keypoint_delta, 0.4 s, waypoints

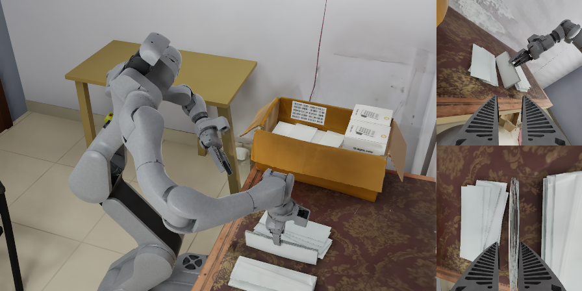R 209 1208 1213, 10 95 30, -34 32 -89, 40. L 28 1145 1508, 38 37 -85, -53 -66 -53, 49. Base. Camera 1301, 0 56 83, 100 0 0

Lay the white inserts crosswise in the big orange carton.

R506519515493511480495500486 L500500500498498498503504503 B500500500
